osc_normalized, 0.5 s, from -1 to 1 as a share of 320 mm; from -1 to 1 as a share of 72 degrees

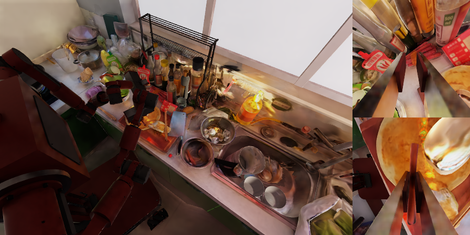R 401 112 94, 1 24 -97, 100 -7 -1, 8. L 547 252 176, 73 24 -64, -10 -89 -44, 16. Camera 252 -449 910, 33 45 -83, 80 -60 0

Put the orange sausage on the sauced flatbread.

[-0.040, 0.129, -0.113, 0.001, 0.001, 0.043, 0.94, 0.005, 0.347, -0.084, -0.247, -0.221, 0.423, 0.66]
